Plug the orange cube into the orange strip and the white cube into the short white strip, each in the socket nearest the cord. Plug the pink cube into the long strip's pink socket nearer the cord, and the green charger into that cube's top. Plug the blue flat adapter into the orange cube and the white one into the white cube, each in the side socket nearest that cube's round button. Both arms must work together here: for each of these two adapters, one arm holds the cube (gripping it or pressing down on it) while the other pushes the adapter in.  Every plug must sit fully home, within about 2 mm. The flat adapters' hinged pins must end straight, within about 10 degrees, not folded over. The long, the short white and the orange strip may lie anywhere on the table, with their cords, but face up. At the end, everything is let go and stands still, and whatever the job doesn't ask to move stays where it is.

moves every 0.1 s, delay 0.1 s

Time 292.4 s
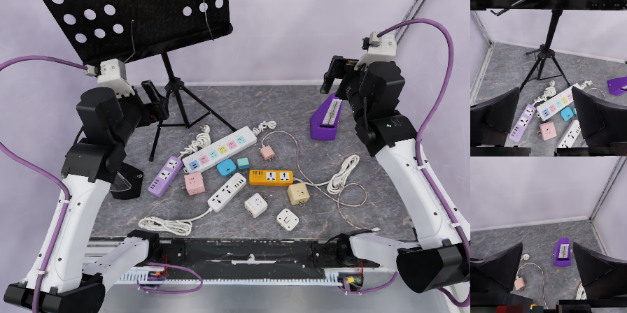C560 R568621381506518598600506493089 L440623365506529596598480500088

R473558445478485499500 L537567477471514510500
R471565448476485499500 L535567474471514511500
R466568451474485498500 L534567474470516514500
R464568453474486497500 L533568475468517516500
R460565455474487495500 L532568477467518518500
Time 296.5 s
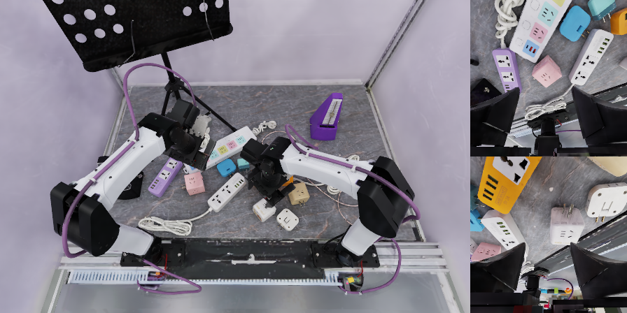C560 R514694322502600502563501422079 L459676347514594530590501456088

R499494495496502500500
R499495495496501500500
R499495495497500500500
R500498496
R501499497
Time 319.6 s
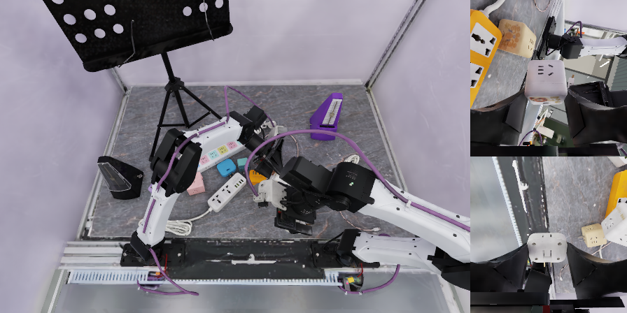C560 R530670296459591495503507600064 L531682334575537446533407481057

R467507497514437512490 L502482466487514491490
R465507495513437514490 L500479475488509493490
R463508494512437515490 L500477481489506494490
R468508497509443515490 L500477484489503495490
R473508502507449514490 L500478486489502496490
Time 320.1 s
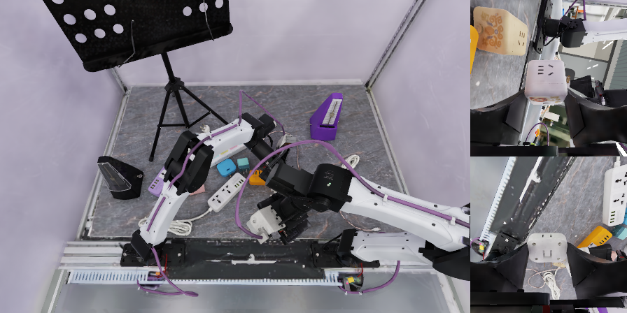C560 R524674296464592482439492579064 L533683328569532435525405479057

R484504508503464513490 L501479487489502496490
R493501513500476511490 L501479487489502496490
R496499508498486508490 L500481488490502497490
R495499500497490506490 L501484490492501497490
R491499493496491506490 L501488493494501498490
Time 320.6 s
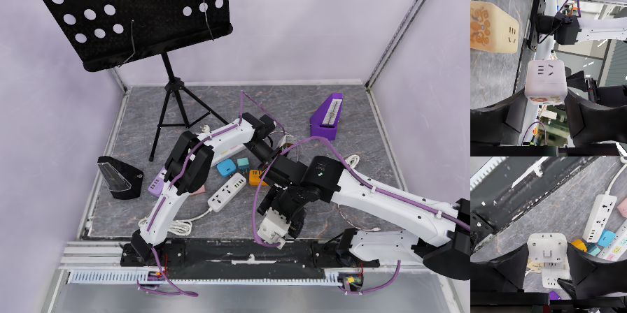C560 R523676301465591477418482555064 L532680326569527433522404484057

R490498492495493505490 L501493497496500499490
R490498492495495505490 L500496499
R491499493495496505490
R491498494495497504490
R492499496496498504490
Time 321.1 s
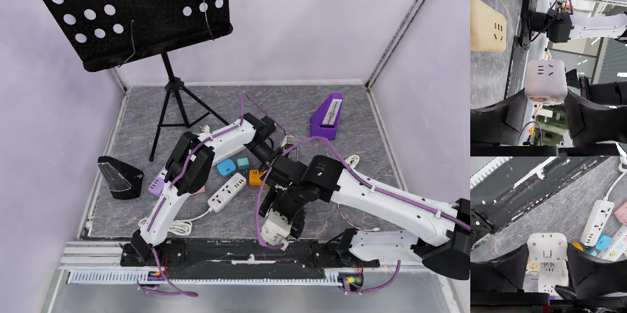C560 R522676300464590474416481551064 L533677324569523431521403489057

R494499498497499503490
R496498500
R497498502
R498498502
R499499502
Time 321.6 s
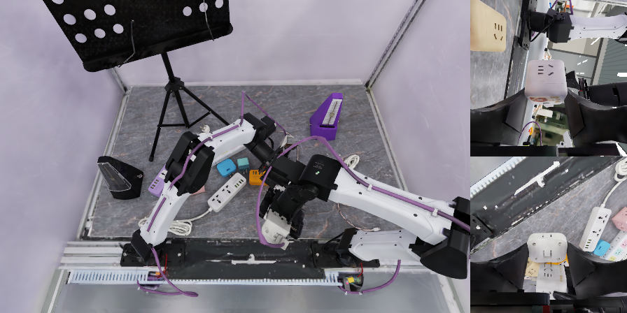C560 R521676299462588470415481550064 L533677324569523431521403489057

R500499502
hold
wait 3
R502498505501502500490
R504497509502505500490
R505497510502505501490
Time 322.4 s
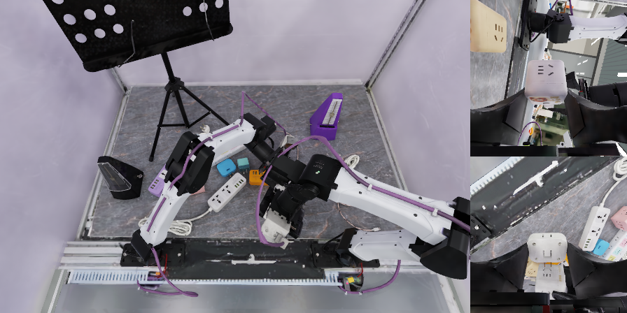C560 R521676300462587470416480551064 L533677324569523431521403489057

R505497509502505501490
R503497506502503501490
R502498503
R502499502
R502499501
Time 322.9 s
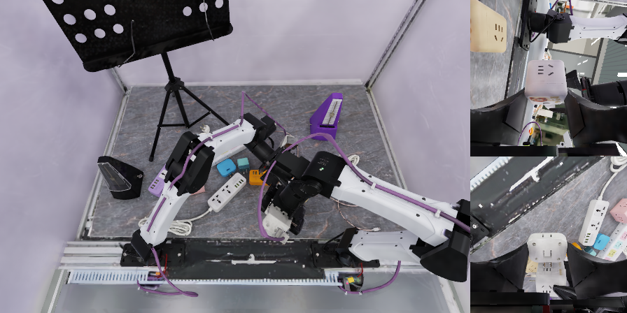C560 R521675302459587473419479554064 L533677324569523431521403488057

R502499501
hold
hold
hold
hold
R501501501
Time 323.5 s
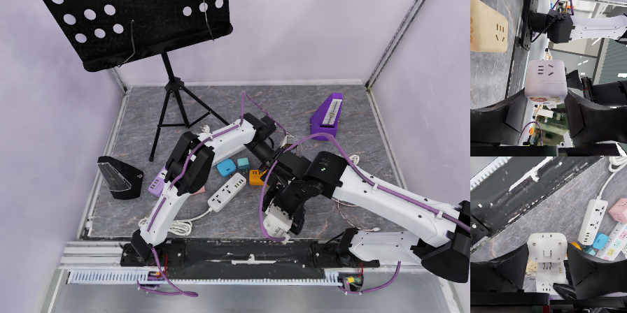C560 R522675302459587473419478554064 L533678324569523432521403488057

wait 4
R500502500
R500502500499500499490
R500503500
R500503500
R500503500
R500503500
R500503500
R500502500
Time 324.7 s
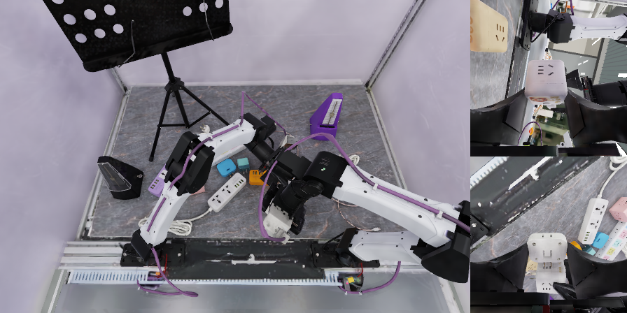C560 R522675302459588474419478554064 L533678324569523432521403488057

hold
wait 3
R501500503499502499490
R503500505499503499490
R502500505499503500490
R503499506500503500490
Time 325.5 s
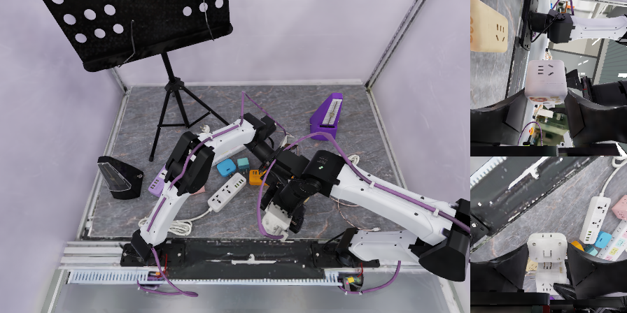C560 R522676303460588473419480555064 L533678324569523432521403488057

R504499508501504500490
R505499508501504499490
R506499510502504499490
R500500500500500500490
R500500500
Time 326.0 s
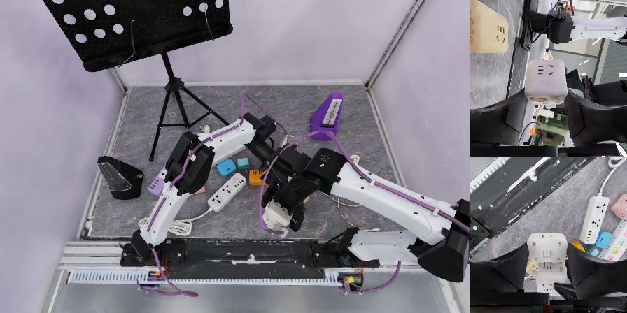C560 R522676304457586472421480558064 L533678324569524432521403487057

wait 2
R499501497501498499490
R497502493501496499490
R497502492501495499490
R497502493500496499490
R498502495
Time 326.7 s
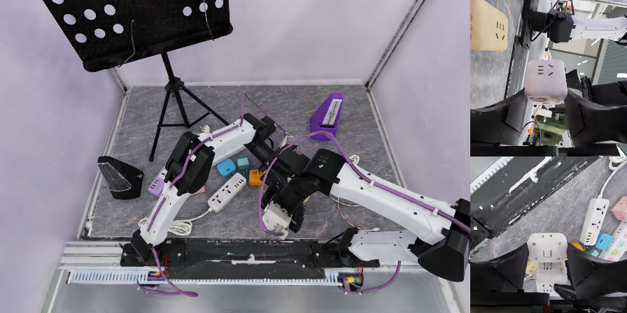C560 R521676303458586471420480556064 L533678324569524431522403489057

R499501496
R499500497 L501500502
R499500496
R499500496
R499500497
R499500497
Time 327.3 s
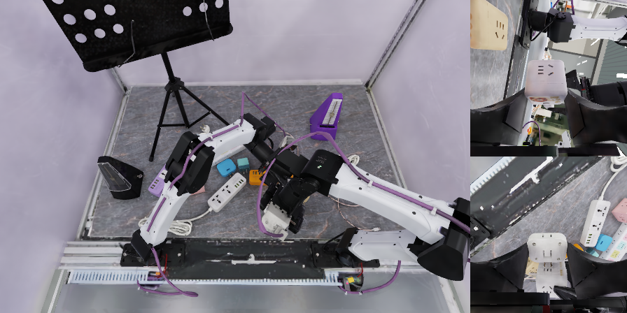C560 R521676302459586470419481556064 L532678324569523431522403489057

hold
hold
hold
hold
hold
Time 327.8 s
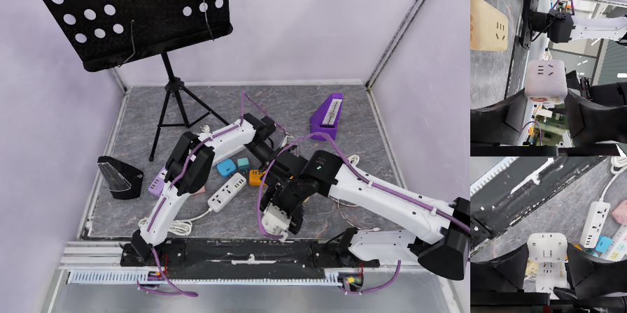C560 R521676301459586470419481555064 L533678324569524431522403489057

R501500503500501500490
R502500505500503500490
R503500508500504500490
R504500509500504500490
R505500511500505500490
R505500511500506500490
R505500511500505500490
R506500512501506500490
R506501511501505499490
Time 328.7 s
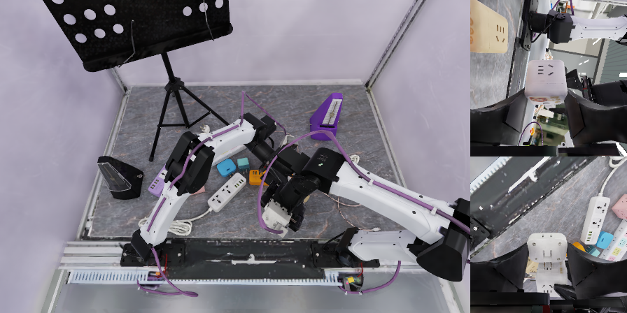C560 R522676304457586471421481559064 L533678325569524432520403487057

R500500500500500500490 L499500498
L498500498
L498500498
R501500502 L498500498
R501500502 L499500498
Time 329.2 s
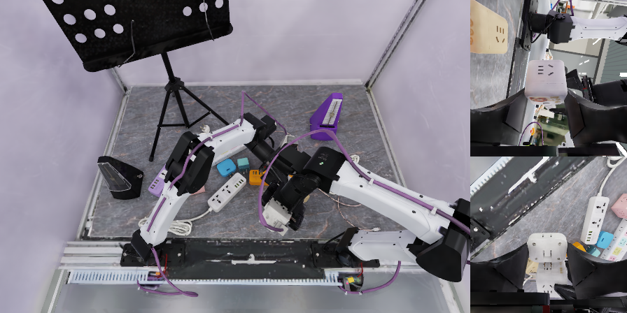C560 R522676304456585470422481559064 L533678325569524432520403487057

R501500502
R501500502
R500500498500499500490
R498499494501497500490
R497499492501496501490
R498498492501496501490
R498498494
R499498496
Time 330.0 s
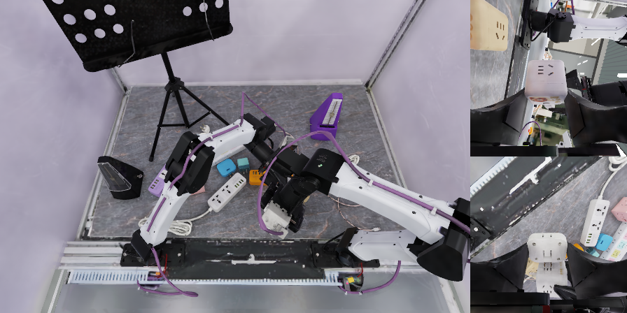C560 R521676302458586470420481557064 L532678324569523431522403489057

R499498497
R499498498
R499498498
R499498497
R499498498
R499498498
R500500498
hold
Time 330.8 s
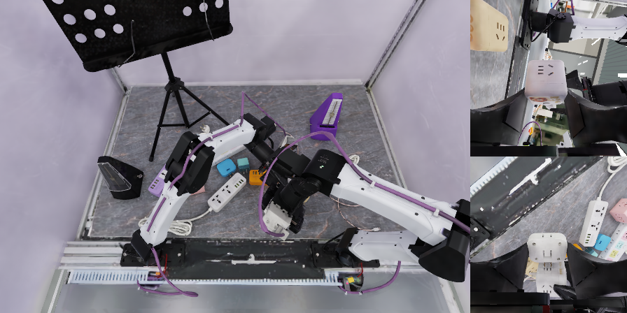C560 R521675302457585470420480556064 L533678324569524431521403488057

hold
hold
hold
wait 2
R499499500
R500499502499501500490
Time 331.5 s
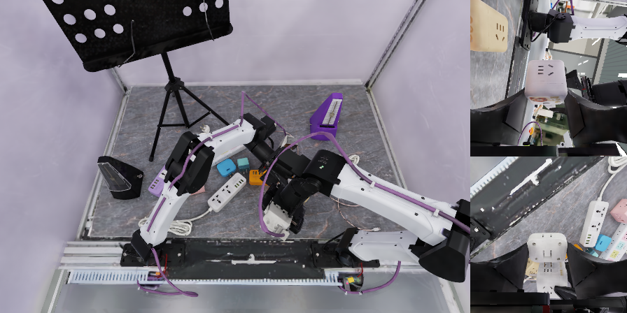C560 R521676302457585470420480556064 L533678324569524432521403488057

R500499503
R500499503500502500490
R500499503
R500499503
R500499503
R500499503
R500499503
R500499503
R500499503
R500499502
R500499502
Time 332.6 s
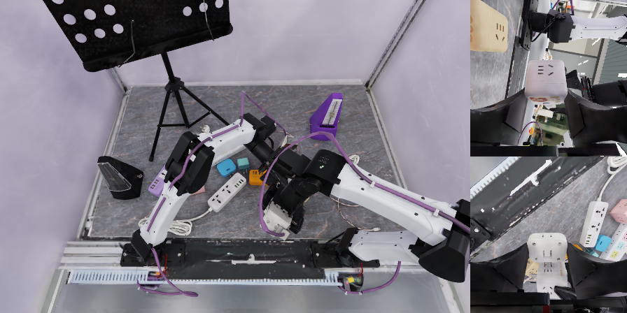C560 R521675302457585470420480557064 L533678324569524432521403488057

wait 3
R501499503
R502499506500503500490
R503499508500504500490
R503499508500504500490
R503499508500503500490
R504500510501504499490
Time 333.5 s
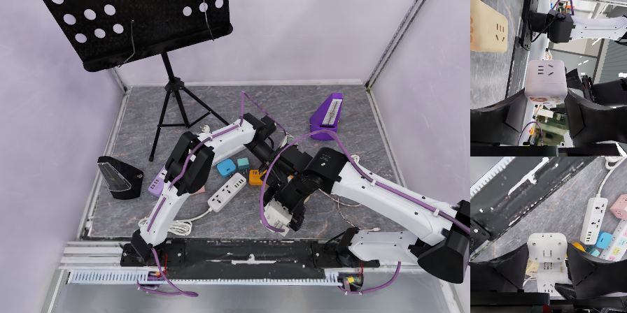C560 R522675303455584470422480560064 L533678324569524432521403488057

R506500512502505499490
R507501514503505498490
R505501511503503498490
R504501508503502498490
R504502508504501497490
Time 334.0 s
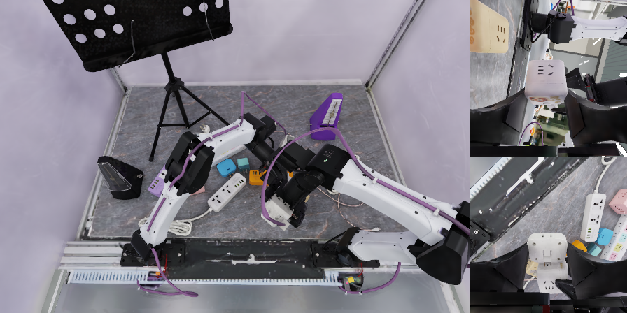C560 R522675305453583471425480563064 L533678324569524432520403487057

R504502508504501497490
R504502508504501497490
R504502508503501497490
R504502507503501498490
R500500500500500500490
R500500500
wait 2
R501500502500501500490
R502501504500502500490
R504501506500503500490
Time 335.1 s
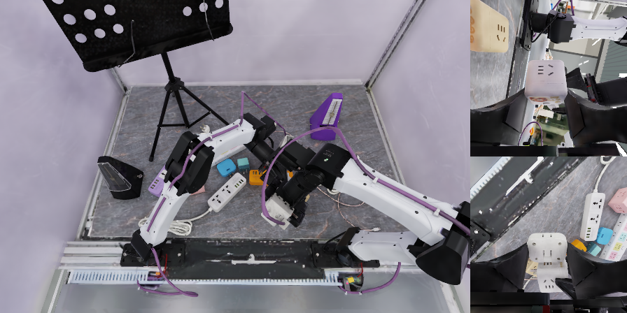C560 R522674305452583471426480564064 L533678325569524432521403487057

R505501508500504499490
R504502507501503499490
R504502506501502498490
R504503505502502498490
R504503505502502498490
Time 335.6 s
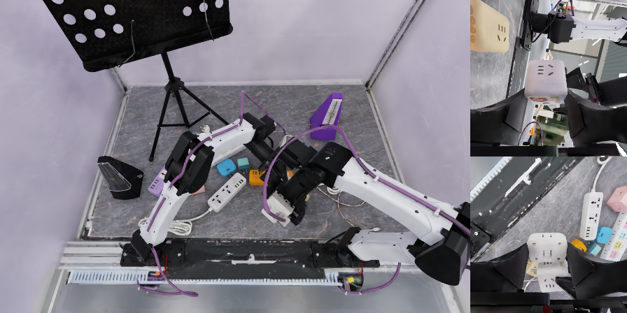C560 R522674306450582470427480566064 L533678325569524432521403487057

R504503505502502498490
R504503505502502498490
R504503505502502498490
R504503505502502498490
R506505507506501495490 L501501496
R507506510511500493490 L502502492499502501490
R507506510511500493490 L501502492
R507506510510500494490 L501501492
R509507514514501492490 L500501490498502502490
R512508518519502489490 L500501487497503504490
R515510523524502486490 L499501484496503505490
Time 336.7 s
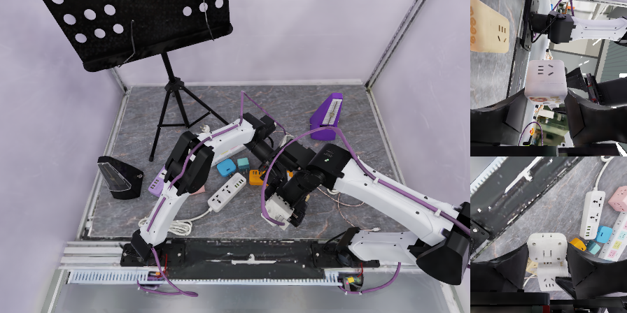C560 R523674306454584473425479563064 L533678325569524432521403487057

R518510527527504484490 L499500482495503506490
R520512531529505483490 L498501480494504506490
R523512535531506482490 L498501478494504507490
R525509539530508483490 L497501476493504508490
R525506539526510485490 L497501475492505508490
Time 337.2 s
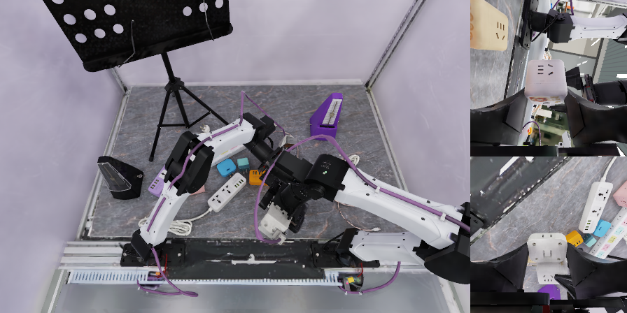C560 R524676307463592487421476556064 L532677324569524432522403489057

R527505542525511485490 L497501473492505509490
R527504542524511486490 L497500473492505509490
R529503544525511485490 L496500472491505510490
R530503546526511485490 L496500470490505510490
R532502549528512484490 L496500469490505511490
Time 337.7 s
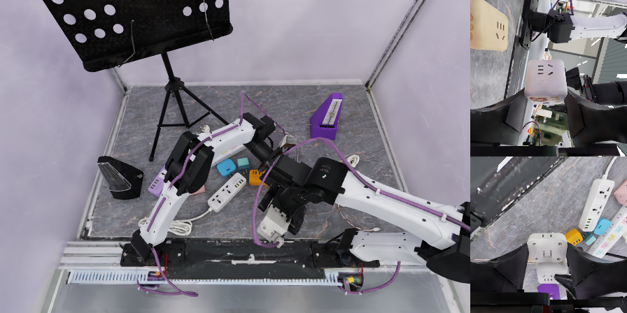C560 R524677307464593489421476556064 L532677324569524432522403489057

R534502551529512483490 L495500468489506511490
R534502551529512483490 L495500468489506511490
R534501550528512483490 L495499468489506511490
R534501550528512483490 L495499468489506512490
R533501550528512483490 L495499468489506512490
R533501550528512483490 L495500468489506512490
R533502550528512483490 L495500468489506512490
R533501550528512483490 L495500467489506512490
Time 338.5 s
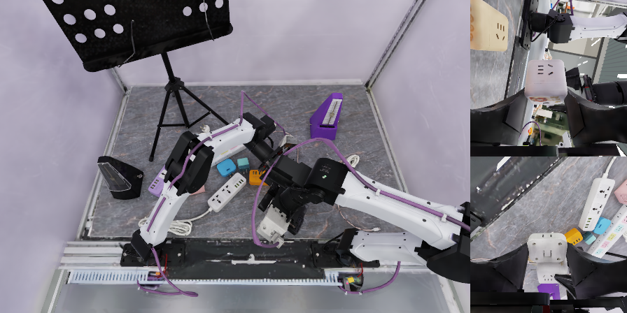C560 R524677307465593490421476556064 L533677325569524432522403489057

R533501550528512483490 L495500467489506512490
R533501550528512483490 L495500468489506512490
R533501550528512483490 L495500467489506512490
R516503525516505491490 L497501485495503505490
R500505499503498499490 L500502503502500499490
R500505500504498499516 L500502502
R501505502504499499516 L500503501
R501505502504499499514 L501503501
R500505495 L502504503503500497490
R500506491497498500500 L503504504504500496490
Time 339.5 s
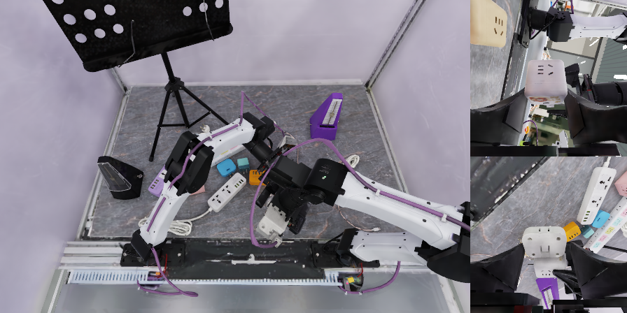C560 R525676310467594498421474555079 L532677324568524431525403491057

R499506489496497500500 L504504504504500496490
R499505489496497501500 L504504504504500496490
R503490491496498501500 L503504504504500496490
R507475494497498502500 L502503502503500497490
R519464507497511502500 L501503501
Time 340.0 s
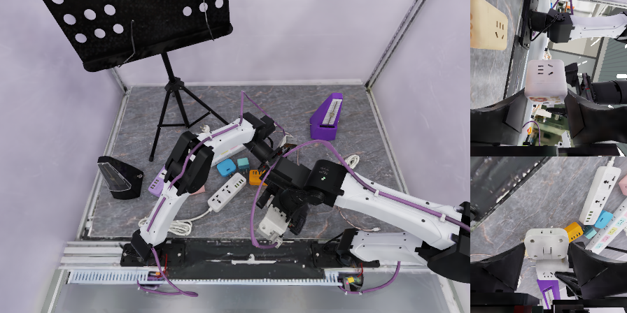C560 R526677309468595496420475555079 L532677325569524432522403489057

R529458519498523503500 L500502500
R541465528497538503500 L494501499499498507490
R547473528495546503500 L489500499499496513490
R550478524494550503500 L478499499498492524490
R551479523495553504500 L471497499499488533490
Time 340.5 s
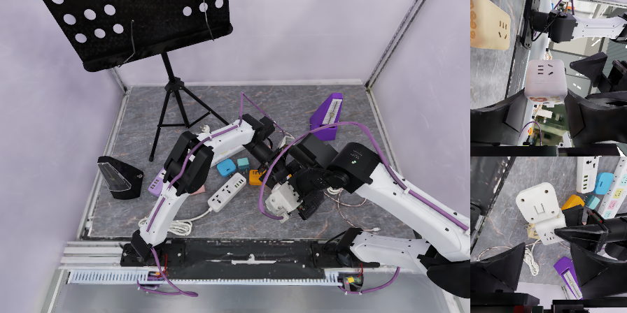C560 R537666318463593508445472579079 L531678324569525432525404489057

R551478519496554505500 L464498502499484540490
R552478516497555506500 L461502506500480543490
R551478511498555507500 L459509509500476544490
R551478508499555507500 L457516509499473545490
R550478503499555508500 L456520509499471545490
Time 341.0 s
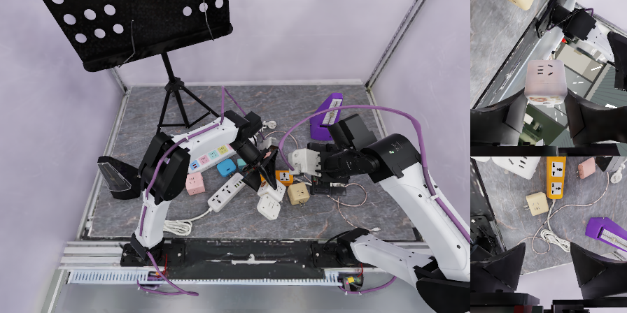C560 R556659326469591528508473596079 L519675321564550442560420497057

R550478500500555509500 L456520511500469544490
R548479496501555510500 L455522512501467542490
R547479493502555510500 L453523512502465541490
R543479492504554511500 L451525513503463539490
R541479493505554512500 L450525514504462538490
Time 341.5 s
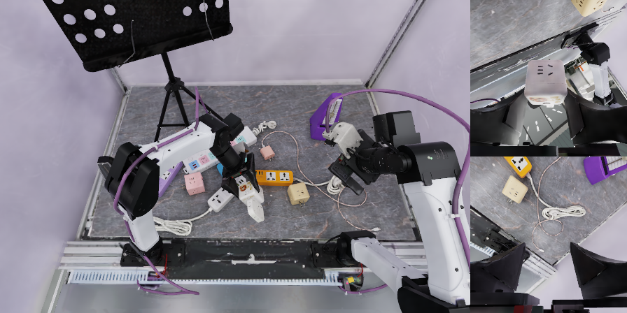C560 R575653326485588546569476568079 L504678320552575460585452521057

R539481501508553514500 L448527516505460536490
R538481509512552516500 L447528517506459535490
R528486538517534517500 L447528517507460532490
R517489565523517516500 L449526518507461530490
R495498585525492512500 L458523519507467525490
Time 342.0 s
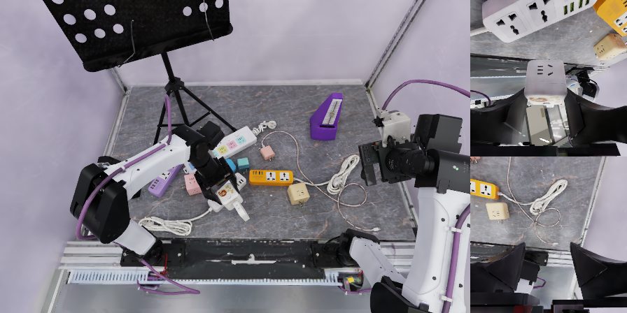C560 R590649326503581558598486514079 L487683320535592481582479553057

R480507595524475508500 L466520519506473521490
R462509592525462503500 L476516517505481516490
R449507586528454499500 L482514515504487512490
R437506574530449496500 L486512514503491510490
R431503564532448495500 L487510513503493509490
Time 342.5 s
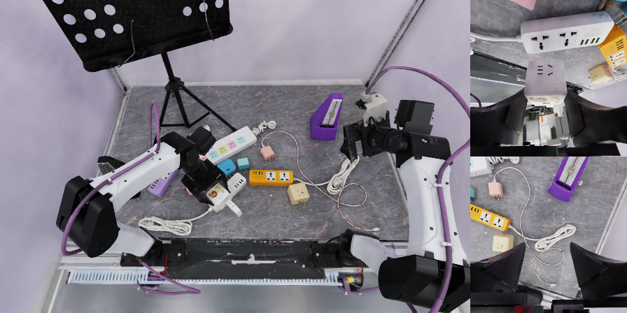C560 R580659354475569568591492541079 L480686321525596490572488569057

R425505552533447496500 L488510512503493508490
R421508542534448497500 L488510512503494508490
R418509528535448498500 L489509510502495507490
R416507519537449500500 L491507507502497506490
R416507504536450502500 L494506504501498505490
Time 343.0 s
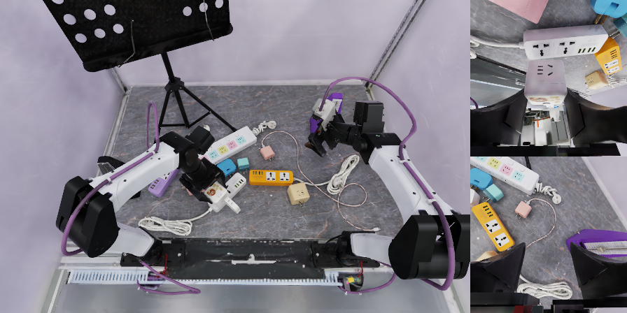C560 R552669367436552557551473582079 L478687324522597494569489572057

R416508493534451504500 L497505501500500503490
R422512477526454505500 L499504500
R427516467519457505500 L500503499
R439522453507462502500 L501501499
R448528443496466499500
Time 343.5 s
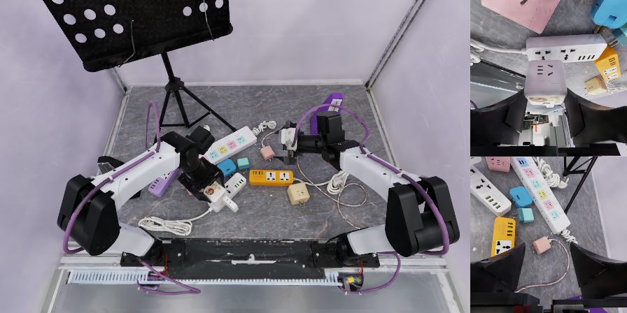C560 R523678361411539524503452588079 L476689325518598495568491573057

R464531431483471492500
R477534422471475486500
R491527421467479482500
R499518423466482480500
R506511435472487483500
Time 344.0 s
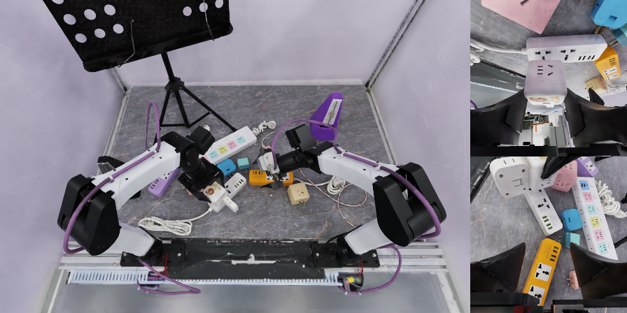C560 R510689336415550485468473591079 L476689325518598495568491573057

R508506448477490485500
R508502468485494490500
R505499484491497494500
R502498493495498497500
R500498497497499499500
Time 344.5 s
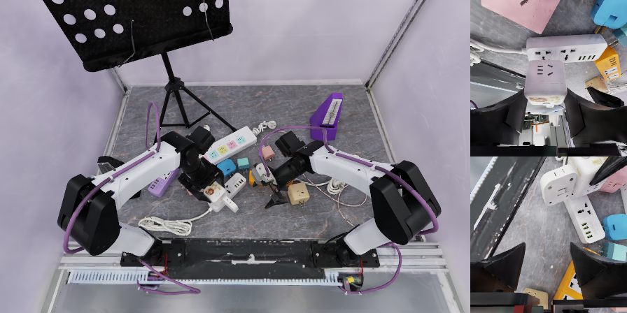C560 R512692320425556465457499590079 L476689325518598495568491573057

R499498499
R498498500
R498498500
R498498500
R499498499
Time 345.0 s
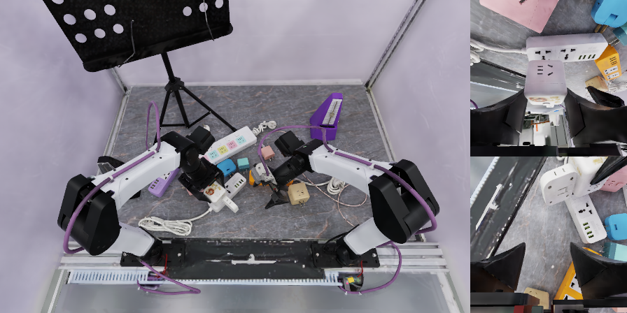C560 R512692320425556464457500590079 L476689324518598494568491572057

R499498499
hold
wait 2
L498503501499498501490
L496506502497497502490
L495507502497497502490
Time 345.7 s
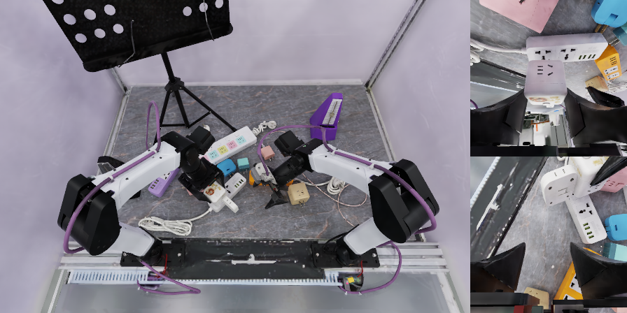C560 R512691320425556464457500590079 L476689324518598494568492572057

L494507503497497502490
L496504503499497501490
L497502502
L498501501
L498501501
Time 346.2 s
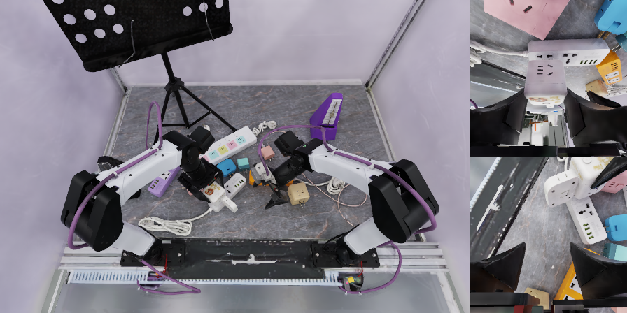C560 R511691320425556464456500590079 L476690325517598492567494574057

L498501500
L498501500
L498501500
L498501500
hold
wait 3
